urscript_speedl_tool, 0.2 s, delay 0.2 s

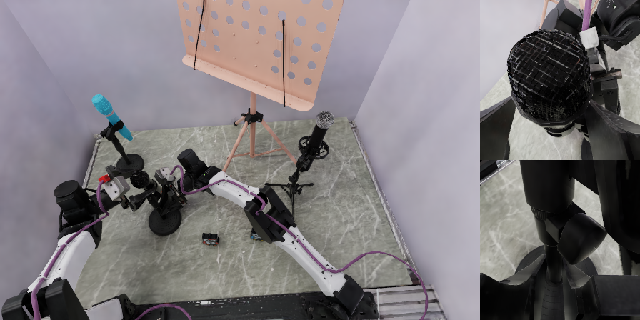R -283 848 387, -79 13 -60, -60 4 80, 16. L -302 703 417, 74 8 67, 60 36 -71, 71. Camera 924, -2 82 57, 100 2 0

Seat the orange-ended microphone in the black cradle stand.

speedl(in_tool([0.000, 0.000, 0.000, 0.00, 0.00, 0.00]), a=5) # right
rq_move(255) # right
speedl(in_tool([-0.003, 0.002, -0.067, -0.01, 0.00, 0.01]), a=5) # left
rq_move(43) # left
